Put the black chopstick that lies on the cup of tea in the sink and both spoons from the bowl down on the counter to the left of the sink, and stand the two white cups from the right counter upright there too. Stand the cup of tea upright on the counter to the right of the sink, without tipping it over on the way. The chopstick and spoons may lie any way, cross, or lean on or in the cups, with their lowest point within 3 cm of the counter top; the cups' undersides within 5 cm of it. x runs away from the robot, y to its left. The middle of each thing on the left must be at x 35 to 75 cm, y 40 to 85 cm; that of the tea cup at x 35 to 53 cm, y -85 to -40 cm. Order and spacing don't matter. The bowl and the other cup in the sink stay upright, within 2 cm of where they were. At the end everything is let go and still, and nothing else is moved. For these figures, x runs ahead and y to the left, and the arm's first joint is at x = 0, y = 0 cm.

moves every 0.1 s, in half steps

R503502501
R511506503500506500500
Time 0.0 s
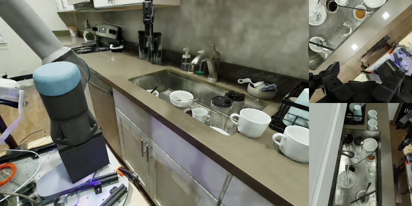C530 R494515403500600501495501400085

R524514507500514500500
R541526512500524500500
R558538519500532500500
R572550525500542500500
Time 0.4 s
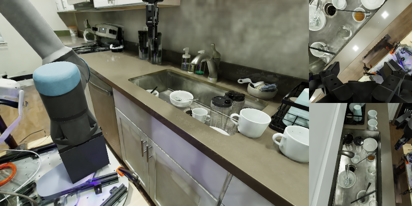C530 R499517405501600501486501401085

R587564530499550503500
R597578536499558503500
R606592541499566503500
R611606542498572501500
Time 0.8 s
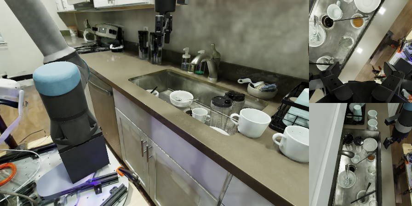C530 R510526409500600501464501407085

R615620545498578501500
R615634545498582501500
R613646546498586501500
R607656547500588500500
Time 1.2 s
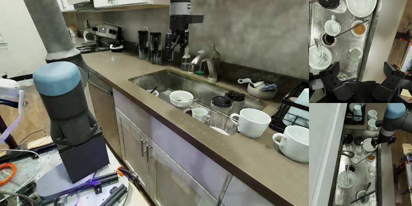C530 R523539413500600500438500421085

R600664546500588500500
R593670545500588500500
R582676542498588501500
R571678539499586503500
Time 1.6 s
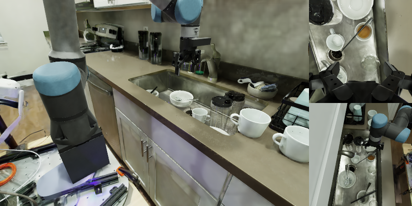C530 R537561419501600500412501453085

R560678536499584503500
R549674532498580501500
R538666529500576500500
R528656526500570500500
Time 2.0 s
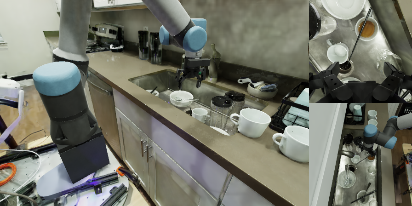C530 R544581423500600500401500486085

R520644521500564500500
R511628517500556500500
R505610513499548503500
R500590509499538503500
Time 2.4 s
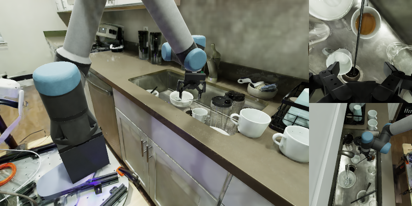C530 R546596425501600500401501510085

R497566506499528503500
R497544504498516501500
R497526504500510500500
R496516502
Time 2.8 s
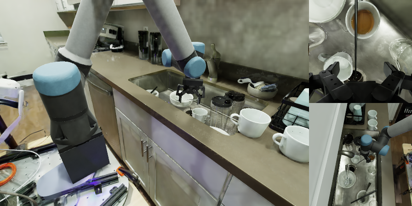C530 R546602426500600500402500519085

R496508502
R496506500
R494506501
R494506501
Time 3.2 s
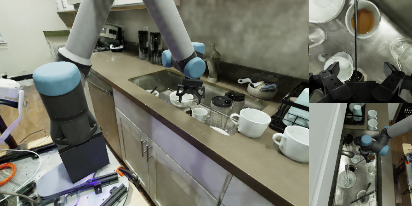C530 R546603426501600500402501520085

R494504501
R496502500
hold
hold
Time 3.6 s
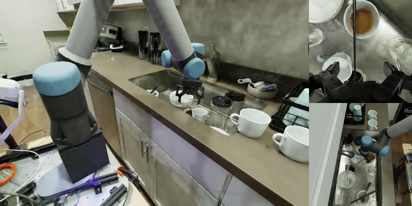C530 R546603426500600500402500520085

hold
hold
R505508493500500500485
R509516486500500500485
R512522480500500500470
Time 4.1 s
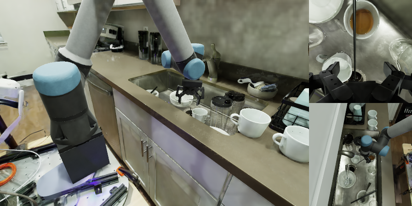C530 R546604426500600500402500520078

R514528475500500500471
R514530472500500500469
R513532470500500500471
R514534472500502500474
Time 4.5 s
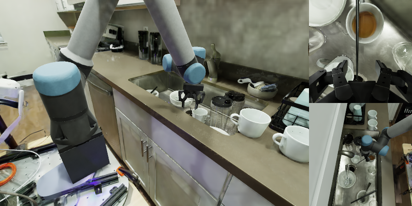C530 R547607423500600500402500520055

R513536473500502500475
R511540478500502500488
R509542484500502500488
R505544488
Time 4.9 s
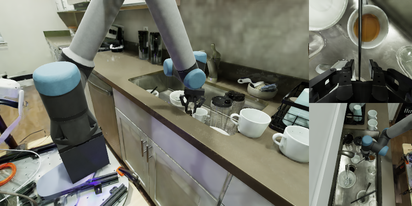C530 R548611421500600500402500520030

R505546493
R503544494
R504542495
R504530495
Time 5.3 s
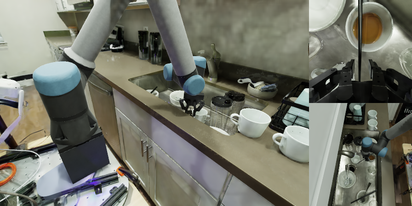C530 R548617420500600500402500521028

R505520497
R505510497500500500472
R505504497500500500472
R505502497500500500472
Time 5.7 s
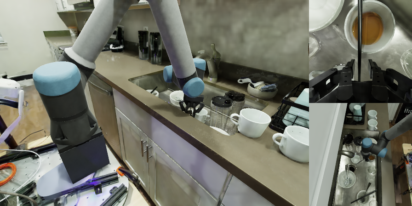C530 R548619420499600500402499520020

R505500497500500500473
R505500497500500500488
R504500498500500500494
R502500499500500500494
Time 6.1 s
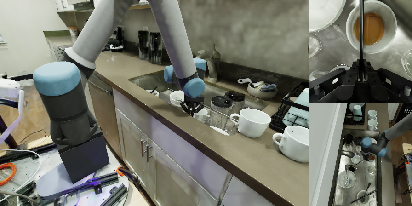C530 R549619420500600500402500520006

R500500500500500500494
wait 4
R498474501
R498450501
R498420501
R500396500
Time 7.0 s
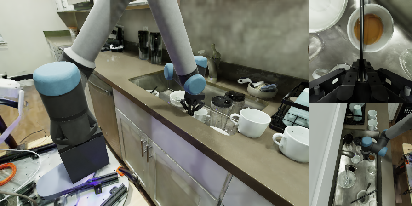C530 R549615419499600500402499520006

R489378513499506498494
R478366526499514498494
R455362552499526498494
R435362574499538498494
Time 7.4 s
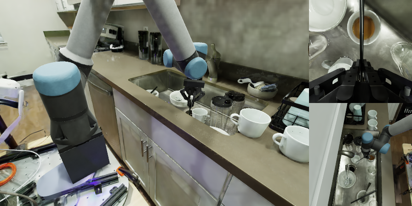C530 R546600422499600499403499526006

R420362588500546500494
R432394573502538499494
R431394578502540499494
R427392583501542497494
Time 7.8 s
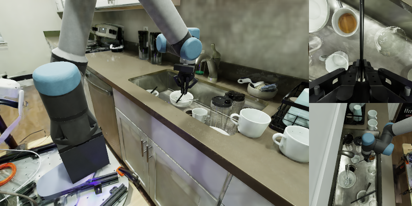C530 R538586432499600499409499542006

R419382594501546497494
R411372600499550498494
R431398578499540498494
R428396582499540498494
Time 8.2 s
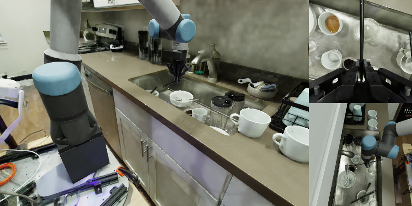C530 R529575441499600499418500557006

R427392583501542497494
R418382592501546497494
R411372600502550499494
R431398578502540499494
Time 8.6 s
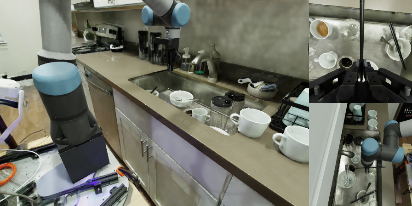C530 R520562451499600499430500571006

R427396580502542499494
R429398579502540499494
R427394583499542498494
R433404575499536498494
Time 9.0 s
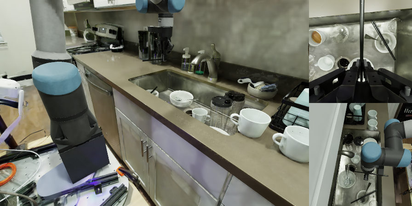C530 R511549462499600499445500584006

R443418563499532498494
R460440544502522499494
R474460528502514499494
R485474515502506499494
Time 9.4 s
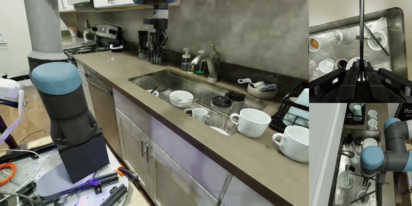C530 R506542468499600499454500589006

R491484509
R496488505
R497490504
R496492502
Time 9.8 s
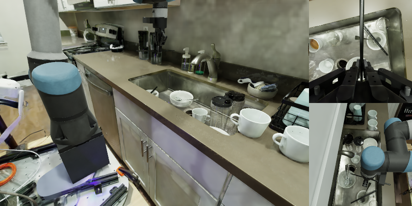C530 R505541469499600500455500589006

R498494501
hold
hold
hold
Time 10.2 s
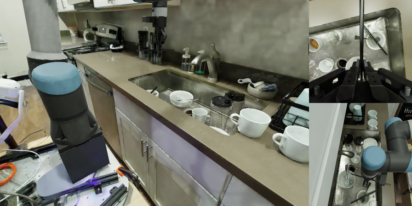C530 R505540469499600500455500589006

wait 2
R501504502500502500494
R498506508500506500494
R493510517500510500494
R488514529500518500494
R484520543500524500494
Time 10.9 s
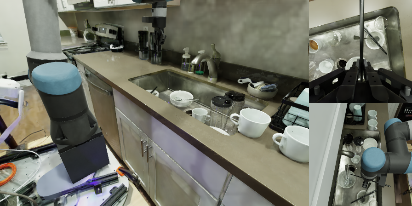C530 R504540470500600500457500590006

R478526555500530500494
R471532568500538500494
R465538578500544500494
R456544587498548501494
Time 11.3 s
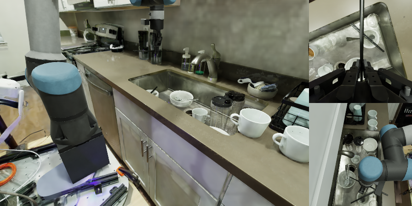C530 R501543477500600500470500595006

R449550596498554501494
R443554601498558501494
R434560606500562500494
R428564607500564500494
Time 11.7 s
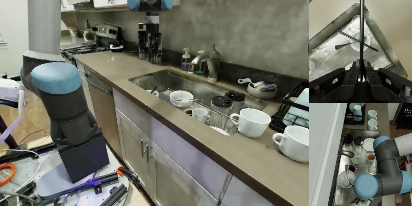C530 R494549490499600500495500600006

R420568609500566500494
R414570610500566500494
R409572608500566500494
R402574605500566500494
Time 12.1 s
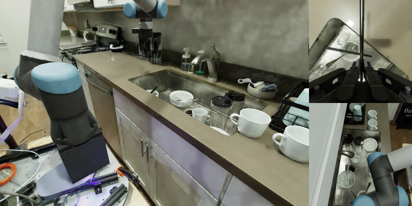C530 R484557503500600500523500597006

R398576602500566500494
R397576596498566501494
R396576590498564501494
R397574583498560501494
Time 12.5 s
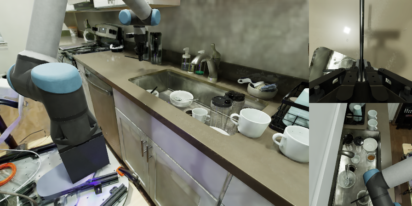C530 R473564513500600500546500589006

R399572575500556500494
R405568567500552500494
R413564558500546500494
R422558549500542500494
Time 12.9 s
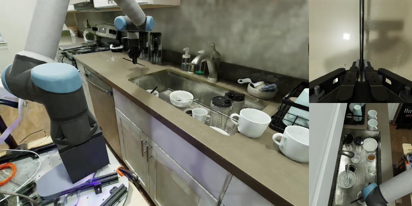C530 R460573523500600501567500575006

R433550541500534500494
R445542532500528500494
R460532524498520501494
R474524514498512501494
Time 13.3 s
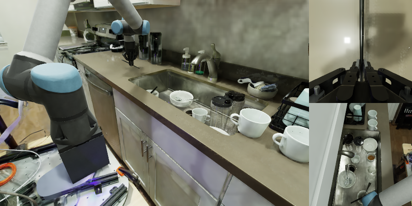C530 R454577527500600501575500566006

R486516508498508501494
R493512504
R496510502
R497508499
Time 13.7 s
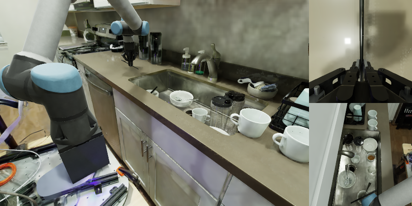C530 R452578528500600500577500564006

R497508499
R497506499
hold
hold
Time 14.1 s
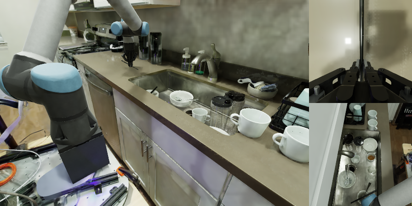C530 R452579528499600500577501564006

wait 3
R502508499
R502518499
R502528499
R502536499
R502538499
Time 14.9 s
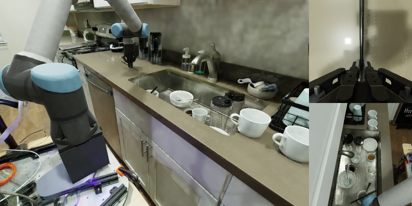C530 R452582528499600500577500564006

R502538499
R502530499
R502520499
R502512499500500500518
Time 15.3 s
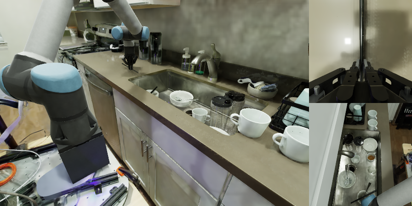C530 R452585528499600500577500564006

R502508499500500500518
R501506497500500500518
R501504497500500500518
R501504497500500500506
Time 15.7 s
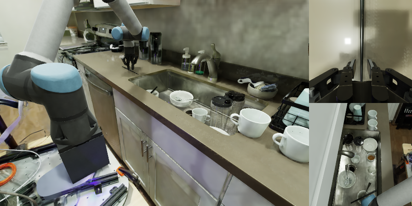C530 R452586528499600500577500564024

hold
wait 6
R502474499
R501448497
R502414474502498495500
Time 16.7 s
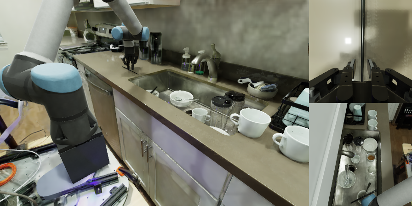C530 R452585527499600500577501564024

R503386451503496489500
R506376426504496486491
R507376408505496484491
R504394411503496485490
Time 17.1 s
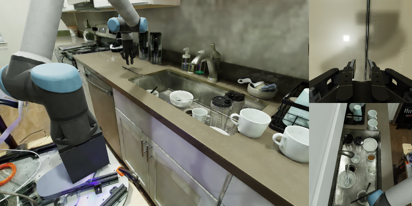C530 R452573521503600501576497565024

R505412420504496486490
R504438444501496490500
R502460465503498494500
R501474481
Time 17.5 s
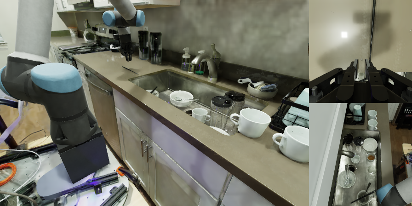C530 R453564512508600502575493566014

R502484492
R503488496
R502490499
R502490499
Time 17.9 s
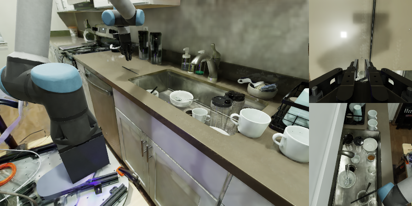C530 R453563511509600502575492566014

R500494500
R500496500
hold
hold
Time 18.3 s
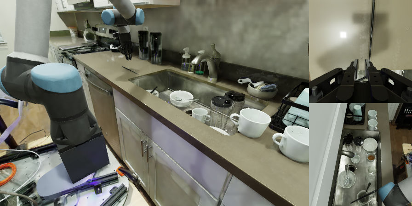C530 R453562511509600503575491566014

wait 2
R510508501
R543524504501498497500
R592550503504498495500
R650582496507496492500
R707612484508494489500
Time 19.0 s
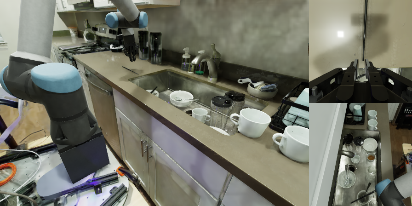C530 R463566512511599505574489566014

R677596482506496490500
R710614464507494487500
R738628440507494483500
R695606445504494486500
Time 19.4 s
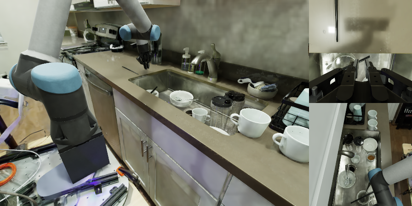C530 R484577509515598508572483567014

R721620417504494482500
R737628388502494478500
R688604403502496483500
R702610377500496479500
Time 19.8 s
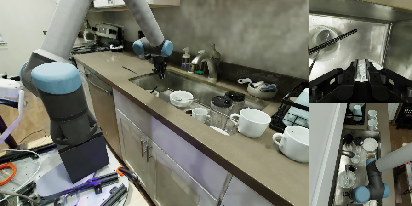C530 R514592498524596511568475569014

R698610357498496479500
R655588382498496483500
R652588368495496482500
R635582368495498482500
